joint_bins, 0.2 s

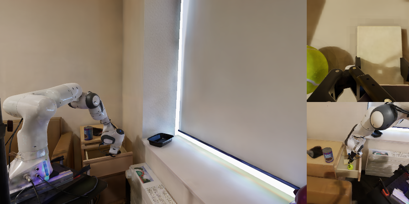R joints 9 77 -2 -79 67 152 56, 650 117 -185, 14 42 -89, 94 -35 -2, 58. Camera -374 -823 518, 88 45 -12, 46 -89 2

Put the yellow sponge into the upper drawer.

128 128 128 128 128 128 128 53
